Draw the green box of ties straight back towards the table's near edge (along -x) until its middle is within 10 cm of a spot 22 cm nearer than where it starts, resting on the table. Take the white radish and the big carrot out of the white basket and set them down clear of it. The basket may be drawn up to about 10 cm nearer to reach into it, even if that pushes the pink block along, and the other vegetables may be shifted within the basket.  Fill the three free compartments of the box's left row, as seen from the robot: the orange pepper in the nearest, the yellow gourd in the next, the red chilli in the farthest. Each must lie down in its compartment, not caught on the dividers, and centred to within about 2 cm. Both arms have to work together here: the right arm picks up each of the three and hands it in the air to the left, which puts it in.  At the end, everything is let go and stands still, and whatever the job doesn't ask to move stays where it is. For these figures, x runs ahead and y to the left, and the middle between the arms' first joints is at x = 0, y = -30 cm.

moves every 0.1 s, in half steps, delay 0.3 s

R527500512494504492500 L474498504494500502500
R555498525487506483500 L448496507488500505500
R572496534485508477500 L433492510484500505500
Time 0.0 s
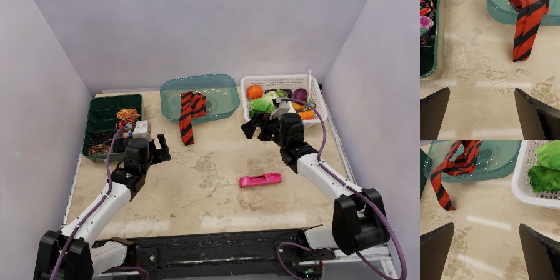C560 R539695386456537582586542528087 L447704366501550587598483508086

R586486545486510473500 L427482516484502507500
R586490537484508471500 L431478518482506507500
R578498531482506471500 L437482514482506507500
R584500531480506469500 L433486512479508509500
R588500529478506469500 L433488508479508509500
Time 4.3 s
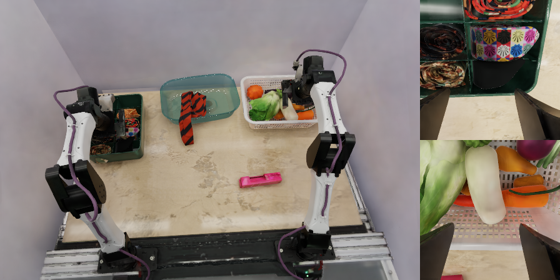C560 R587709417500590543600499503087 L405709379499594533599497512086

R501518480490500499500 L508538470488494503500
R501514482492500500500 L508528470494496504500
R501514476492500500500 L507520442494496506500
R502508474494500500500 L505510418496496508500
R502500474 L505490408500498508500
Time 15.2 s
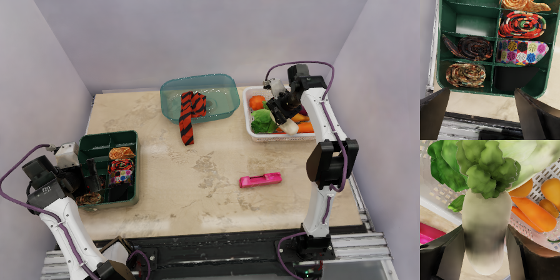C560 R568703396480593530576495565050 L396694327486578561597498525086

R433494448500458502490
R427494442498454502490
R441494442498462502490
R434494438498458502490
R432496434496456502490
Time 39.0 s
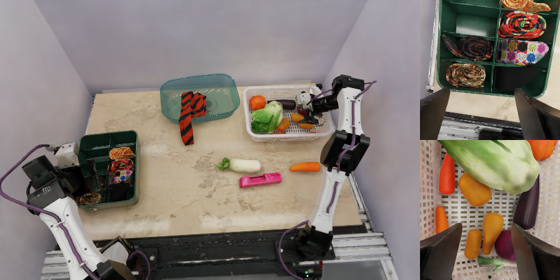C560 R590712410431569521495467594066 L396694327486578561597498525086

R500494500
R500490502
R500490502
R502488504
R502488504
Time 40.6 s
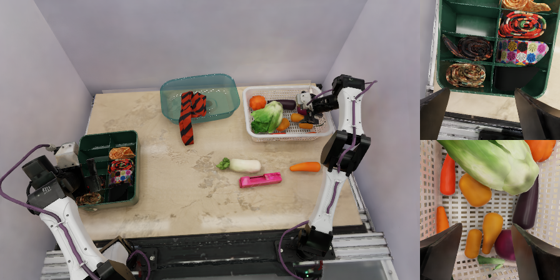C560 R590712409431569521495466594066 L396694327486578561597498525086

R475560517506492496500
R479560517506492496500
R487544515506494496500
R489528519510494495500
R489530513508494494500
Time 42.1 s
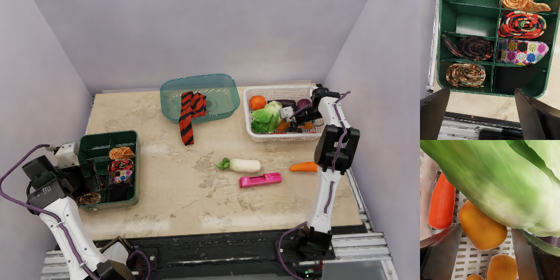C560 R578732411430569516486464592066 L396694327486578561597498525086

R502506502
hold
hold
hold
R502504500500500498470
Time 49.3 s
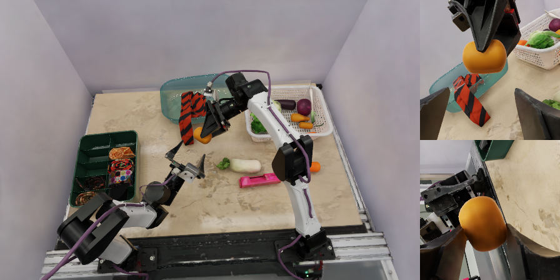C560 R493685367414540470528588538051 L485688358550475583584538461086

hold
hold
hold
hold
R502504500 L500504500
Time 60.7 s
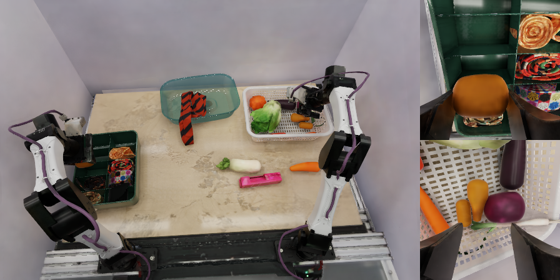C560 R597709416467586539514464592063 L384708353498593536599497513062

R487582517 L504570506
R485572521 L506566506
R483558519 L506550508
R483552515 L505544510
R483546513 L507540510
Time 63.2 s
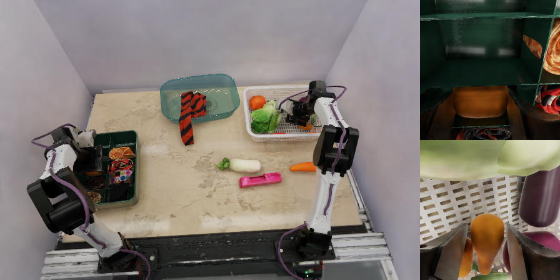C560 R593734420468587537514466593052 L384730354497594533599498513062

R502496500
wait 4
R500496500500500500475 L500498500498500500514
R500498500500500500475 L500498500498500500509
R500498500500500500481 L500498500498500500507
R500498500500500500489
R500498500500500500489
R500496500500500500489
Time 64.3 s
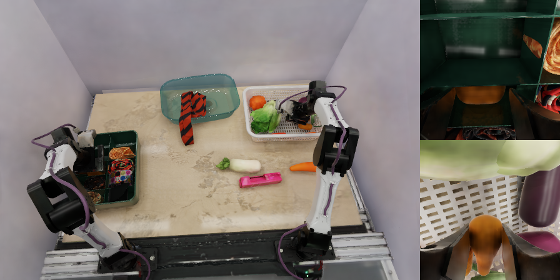C560 R593734420468587537514466593039 L384730353497594533599498513071

L500498504
R506470492 L498488506
R515442483 L498480506
R517426479 L500478506
R519384483 L500448502
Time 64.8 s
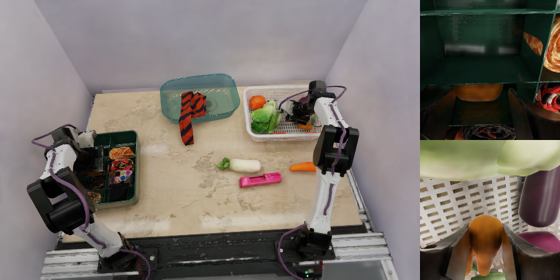C560 R593734420468587537514466593039 L384729353498595532599498513070

R523344487508500498490 L502416498
R520356493510500499490 L502422500
R489360477502506508490 L516412495502500496500
R459382455487512517490 L535408484503500490500
R433406444477518525490 L561410482505498480500
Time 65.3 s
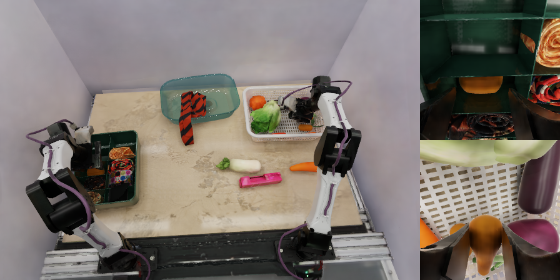C560 R594724419468588534514469594039 L383722355497595532599498513070

R413430439472522532490 L581414485514496473500
R413482441468518532490 L583436485514498471500
R408502436464518536490 L591454485514496467500
R411488445468522536490 L595464488512496463500
R425484454474520533490 L587476489510496465500
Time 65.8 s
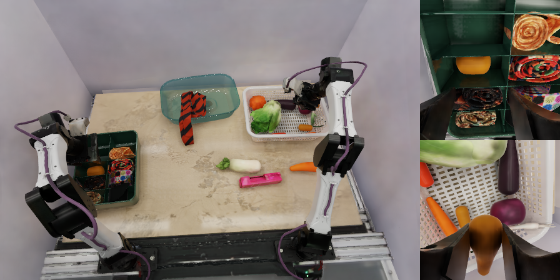C560 R589703415465587535524472593039 L388709354502594534599493515070

R417474451474520533490 L593474487512498463500
R409468451474522535490 L597474486514496461500
R418464455478520531490 L587476487512498465500
R413456451478520533490 L593470489514498463500
R411446449480522535490 L595466494516496461500
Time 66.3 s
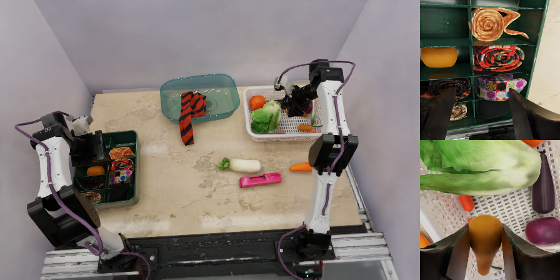C560 R577704407456586524537493593039 L400704352515591539596476517070

R423446453484520533490 L585476491514496465500
R416444455484522535490 L588470495516496463500
R410442461484524535490 L590466499520496463500
R420450469486520531490 L580470501518498467500
R414448467486520533490 L584468499518498465500
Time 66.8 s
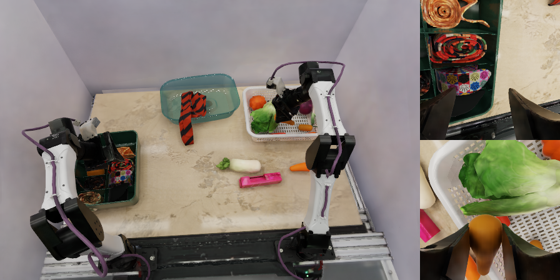C560 R564702399446583516548515586039 L415701349530585543589459520070

R410446465486522537490 L586464501520496461500
R422450467486520533490 L578470501518498465500
R416444469488522535490 L584466499518498463500
R410440471488522537490 L586462503520496461500
R420450471488520533490 L576468502518498465500
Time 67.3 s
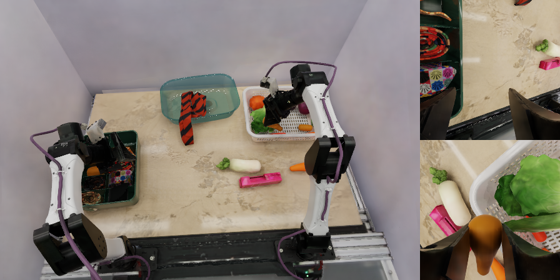C560 R551699392438577512556533576039 L428697348541577549580444520070

R414444469488520535490 L580464499518498463500
R412442471488522537490 L582458503520496461500
R423446473490518533490 L574466500518498465500
R418442471488520535490 L580462499520498463500
R413440473488520537490 L580456503522496463500
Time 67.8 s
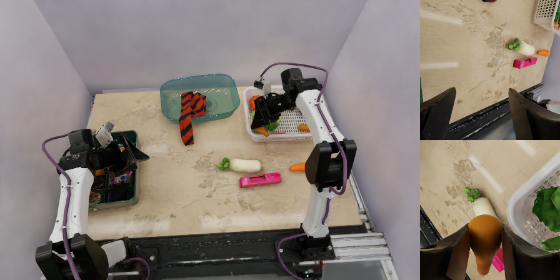C560 R539696385429570512560550562039 L441694347552566555569430519070

R423448473488518535490 L570464502520498467500
R418442469488518537490 L574458502520498465500
R414438471488520539490 L574454506520496463500
R425444474490518535490 L568462504518496467500
R419438473490520537490 L570460502520494465500
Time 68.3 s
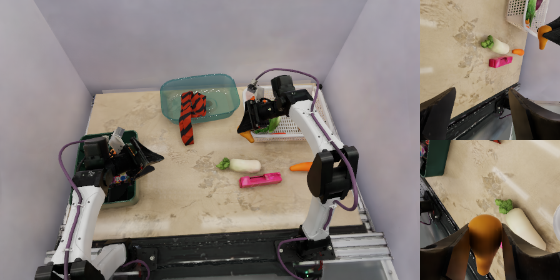C560 R526692379422561514560566546039 L455691345560552560555418517070

R417434473490522539490 L568456508522490465500
R429442476492518536490 L558460509520490469500
R425438476490518535490 L560456510522490469500
R429438484492520534490 L553452513522488469500
R433444482492520532490 L551456511522486469500
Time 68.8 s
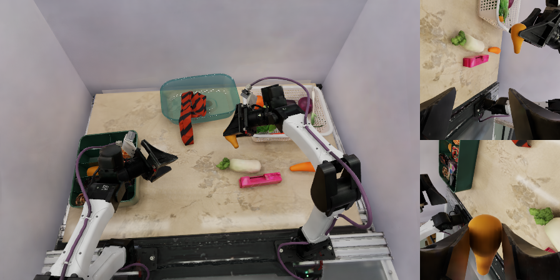C560 R513689372416551517554579528039 L470688343568538563538409513070

R453452489499516524490 L536460508519490477500
R460450496501516522490 L523460511519488479500
R470452500505516520490 L519462513519488481500
R470458494503514518490 L522470507519490483500
R471460490505512518490 L522476503517494483500
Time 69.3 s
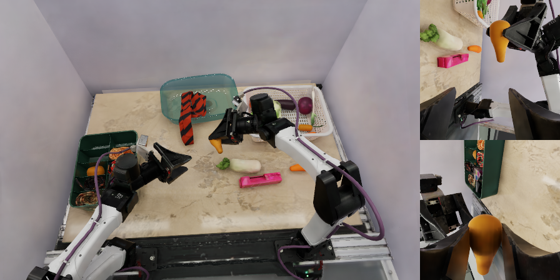C560 R501686366411542519545588513039 L481684342572525565525404510070

R474460492507510516490 L516478505515494485500
R480460497507510514490 L514480507513494487500
R482460497507510514490 L514482505513494489500
R482462495509508515490 L514484503513494489500
R482464493509508515490 L512488503511494491500
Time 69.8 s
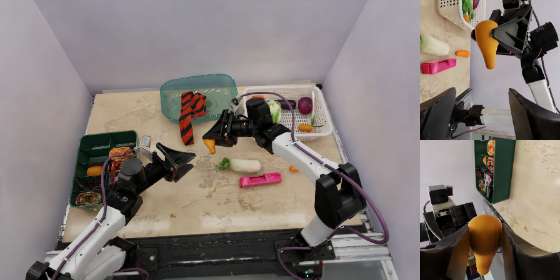C560 R495684364410537524540592505039 L486681343571516569516402507070

R488466495511506513490 L506490504510496493500
R492466500511504511490 L500490504510496495500
R498466500514504509490 L498492504510496495500
R500468500514502507490 L496494502508498496500
R500468500514502507490 L498496502508498496500
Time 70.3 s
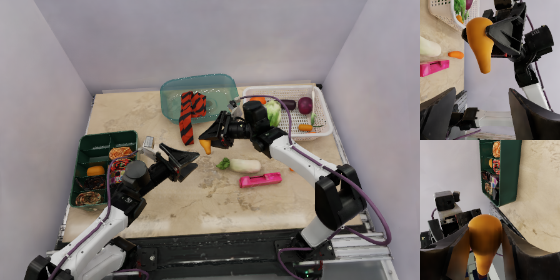C560 R493683363410535525537593501039 L488680343570513570512401505070

R500468498514502507490 L498496500508498496500
R498470498514502507490 L498496500508498498500
R498480500510500505490 L498494502506498498500
R498492500506500502490 L500492500
R498504502 L500494500
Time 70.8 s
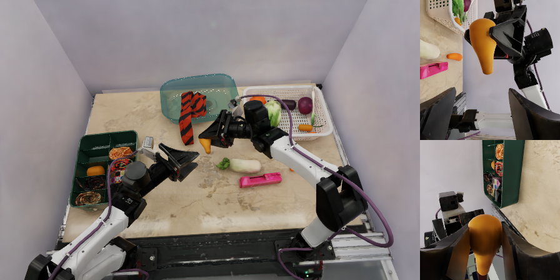C560 R493681364410533527535594503039 L488680343570511571511401504070

R500508502
R500508500
R500508500
R500508500
R500508500
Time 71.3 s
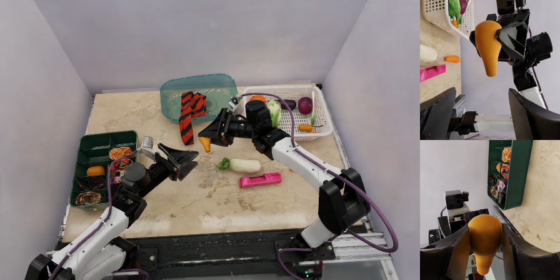C560 R492678363409530529533594507039 L488678343569508572510401501070

R500508500
R500508500
R500506502
R500506502
R500506502 L517496513492500500478
R500506502 L531492526484500499478
R500504502 L538488534480498497484
R500504502 L534480540484496495500
R500504502 L526480536490496495500
R500504502 L520482531494496496500
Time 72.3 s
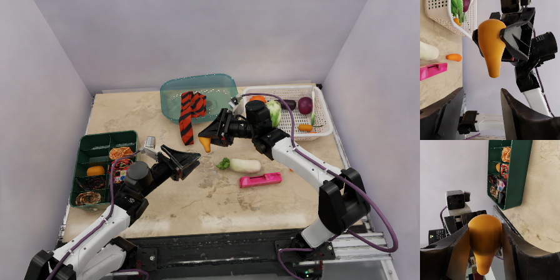C560 R493678363409530529533594507039 L492680345570513570512401506049

L518484529496496496500
L519480525496496494500
L517478525498498494500
L517474525500498492500
L517474525500498494500
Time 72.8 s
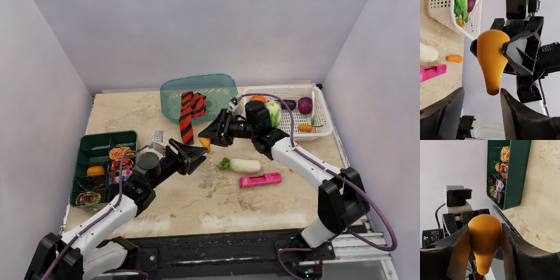C560 R492679364409531529534594507039 L495681349569517570512401512049

R500496500 L513474521500498492500
R500494500 L511474517502498494500
R500494500 L505474514502498492500
R498494498 L505472512502498494500
R498494498 L505472512502498494500
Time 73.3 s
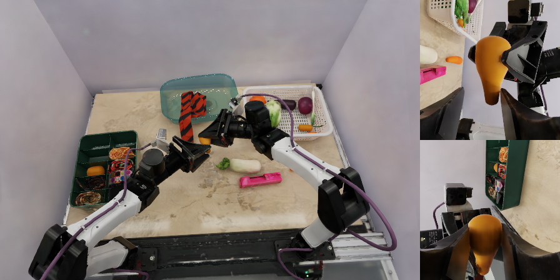C560 R493679364409531529534594506039 L498681351569518570512402513049

R500494500 L505472512502498494500
R500494500 L503476510502498494500
R500496498 L502488504
R500496498 L502496502
R500496500
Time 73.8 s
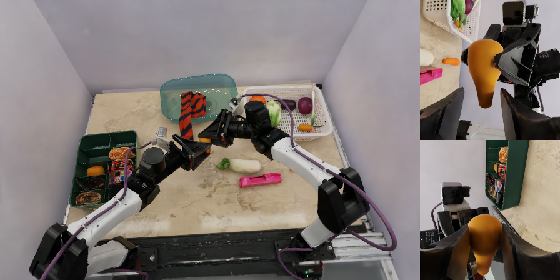C560 R493679364409531529534594506039 L498678352569516571510401512049

R500496500
R500496498 L500496500
R500496500 L500494500
R498496498 L500496500
R498496500
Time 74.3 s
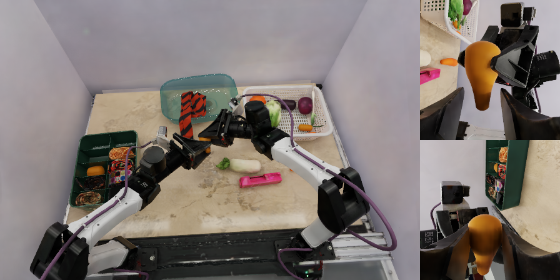C560 R493679364409531529534594506039 L498678353569516571509401513049

R500496500
R500496500 L500498500500500500461
L500498500500500500461
L500500500500500500472
L500498500500500500485
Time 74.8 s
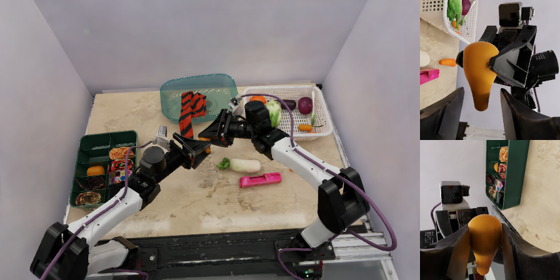C560 R493679364409531529534594506039 L498678353569515571509401512043

L500500500500500500485
L500500498500500500485
R508496498500500500516
R516494495500500500516
R536492494498502500514 L472508506502504504490
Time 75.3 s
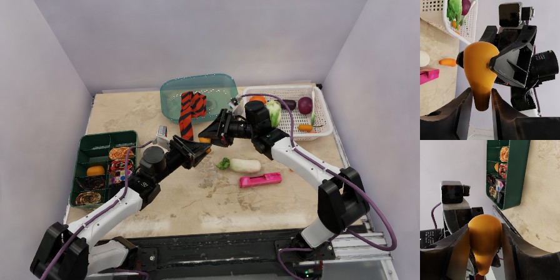C560 R492679364409531529534594506039 L498678353569515571509401512025

R557492491496506498500 L443516513504510508490
R575492492492508496500 L419524517507514514490
R561504490490508493500 L435524508505514512490
R558524497483510489500 L445530489509526523490
R558546505475516485500 L447534479510538531490
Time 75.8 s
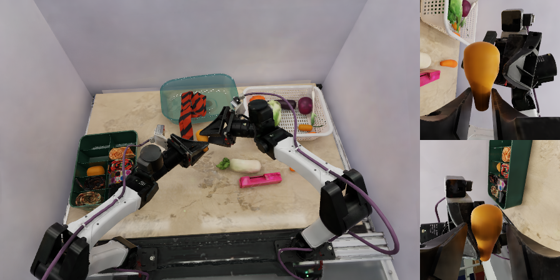C560 R496677364409529529533594506053 L494678355568515572510401511025

R569558516467522480500 L431538482512546539490
R577558523465526478500 L418534489516546541490
R577554523465528478500 L427542482516552543490
R575548524467530478500 L430556472511556545490
R572542528469530478500 L428558470509556545490
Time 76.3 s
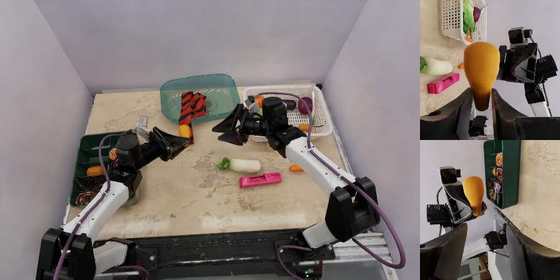C560 R506677366413535534536593496053 L479679360572518567523403502025

R572538532469532478500 L426556468508556543490
R574542534467532478500 L424554463508556541490
R576550535463532478500 L424556459506556538490
R576560533459534478500 L424554456504554534490
R576566531457534477500 L425550452504554532490
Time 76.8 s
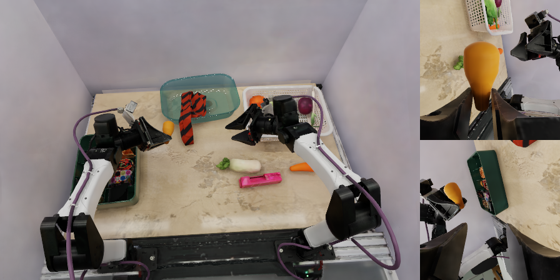C560 R519682372424550541542587474053 L461683364578535552550416481025

R576564529457534477500 L425546450504552530490
R576560529459534478500 L427538448504552528490
R577558527459534478500 L425536450504550530490
R579560525459534478500 L423536453502548532490
R579560523457534477500 L422534455504544532490
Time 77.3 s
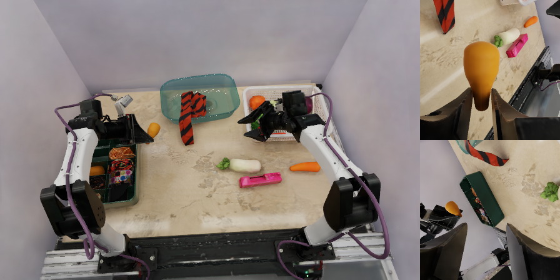C560 R531688379436563544544577453053 L444689366578551536562434458025

R579560521457534477500 L422532455506542532490
R579560519457534477500 L424532456508540531490
R579560517457534477500 L424528459508540531490
R581558515455534477500 L424528465508538531490
R581560513455534477500 L424530469508538533490
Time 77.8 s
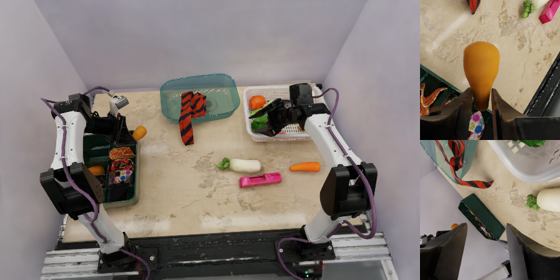C560 R541693385449575542541565436053 L430693367571565526564455438025

R584560511455534477500 L422532469506538532490
R582560507453534479500 L422530469506536534490
R582558505453534479500 L420532471504536534490
R582558505453534479500 L418532471500538534490
R582560501453534477500 L413534477498538534490
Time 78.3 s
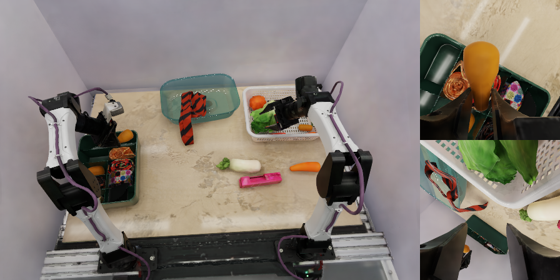C560 R553698393462585537534549420053 L414697368557578524558482420025

R582558497453534477500 L409536477496540536490
R581556493453534477500 L416538471492538532490
R575552486455530479500 L424534469490536527490
R565548482457528481500 L436528472491532521490
R550542471463520486500 L460524472489522511490
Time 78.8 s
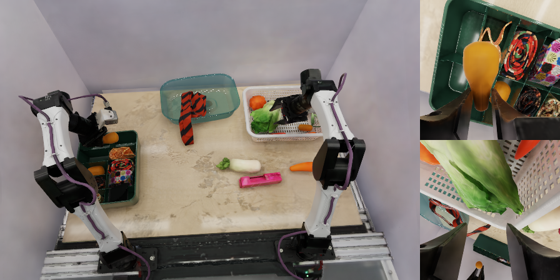C560 R564704400475593528523533408053 L398700370539589521542503409025

R542538468467518488500 L468524470490518507490
R538534466469516488500 L474522472488516505490
R540532472471516488500 L474522472488514503490
R540532474473514488500 L476522473488512501490
R538534472473512488500 L482524471488512499490
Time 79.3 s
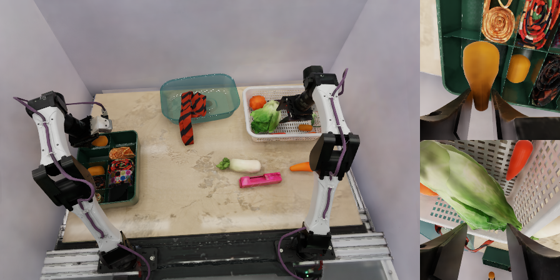C560 R571707403483597519514521403053 L387702370527595518527511404025

R536534470473512490500 L484522471488510499490
R536532470473512490500 L486522471488510499490
R536532470473512490500 L486522471488508499490
R532530468475510490500 L490522471486506497490
R528528466475510490500 L496522470486504493490
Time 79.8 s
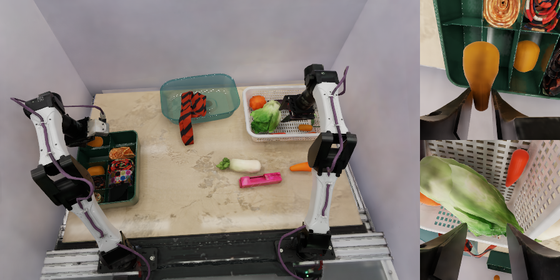C560 R574709405486598516509517402053 L381703371521596518519514403025

R524526463476508493500 L502522468484502491490
R522524467478506493500 L504520468486502491490
R522526467480506493500 L504518468486500491490
R522526467480506493500 L504518468487500489490
R520524471482506493500 L506518468487500489490
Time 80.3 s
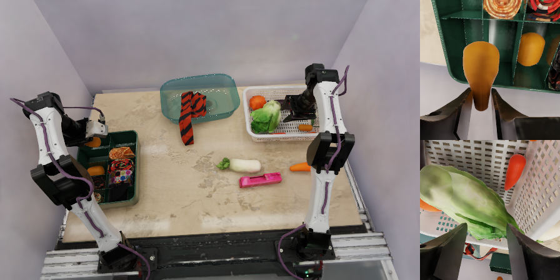C560 R576709405487598513507514401053 L380704372519597517516514402025

R514522475484504495500 L510518473486500491490
R505518480488502497500 L513512481490500491490
R499514486492500500500 L515506489494502494490
R498506494 L512504495
R498498502 L508504498
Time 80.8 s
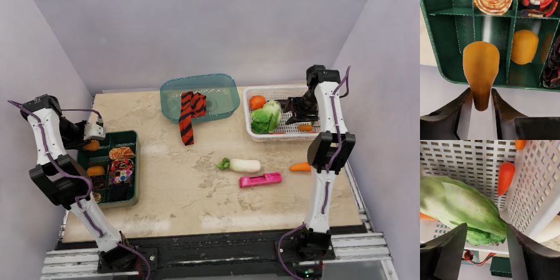C560 R579711403491599508505509401053 L378705369521597514516510402025

R498492506 L506504500
R498492506 L506502502
R498492506 L504502504
R498492506 L504498506
R498492506 L502498504
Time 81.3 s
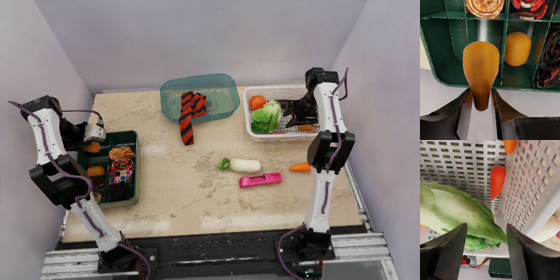C560 R579713401491600504505505400053 L379706367522597511516507402025

R498494504 L502498504
R498496504
hold
hold
hold
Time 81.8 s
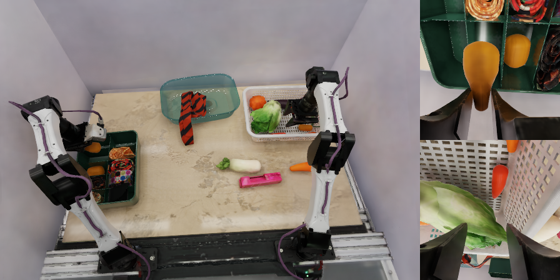C560 R579712401491599505505506400053 L380706367523597511516507402025

hold
R498502498
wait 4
R502532496492500504486 L502528504496500506490
R506562492484502505486 L506556504490500507490
R509574490482502507489 L506568502485498509490
R511588489478502507500 L502570502485498511490
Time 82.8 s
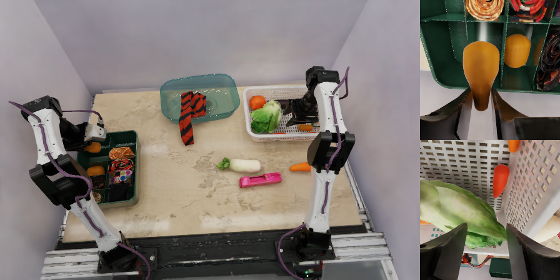C560 R579712402491599506505506400052 L380706367523597511516508402025

R511580491480502507500 L494566504489496511490
R510566495486502505500 L490562497491496512490
R506548498490500505500 L488548497493496510490
R504534498494500504500 L488540499495496510490
R502528498494500502500 L490534499498496508490
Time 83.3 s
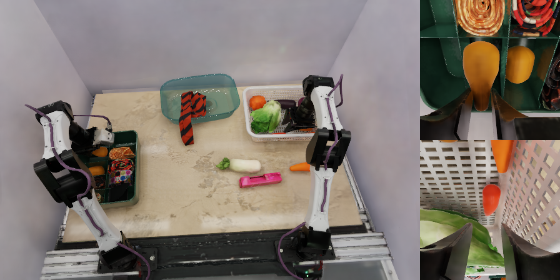C560 R580726399489599493503494400040 L383717368523597505514502401025

R502524498 L492536498496496508490
R502524498496500502500 L494534496496496506490
R502524500496500502500 L494528496496496506490
R500526498494500502500 L494526494496496506490
R500526498494500502500 L496526494494496506490
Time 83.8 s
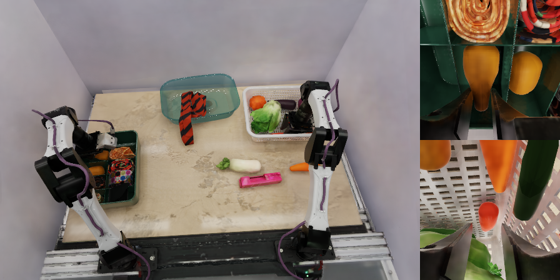C560 R580732399487598488503488401040 L382724368521598505515502401025

R500522498494500502500 L496526494494496506490
R500514500 L496522494494498506490
R500506500 L497518490494498506490
L494512492494498506490
R500498496 L494510494496498506490
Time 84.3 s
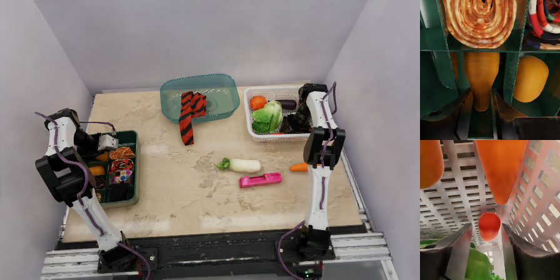C560 R580737398487598485503485401040 L382728368521598505515502401025

R500498496 L494508494496498506490
R500498496 L494508494496498506490
R500498496 L496508494496498504490
R500498496 L498504496
L498504496
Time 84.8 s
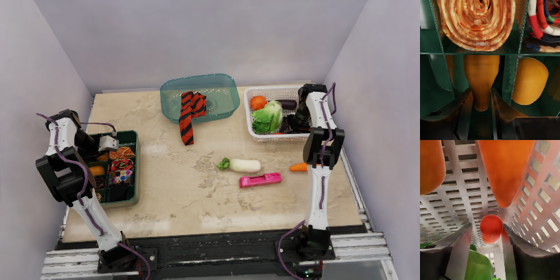C560 R580738398487598485503485401040 L382729368520598505515502401024

L500502498
hold
hold
hold
hold
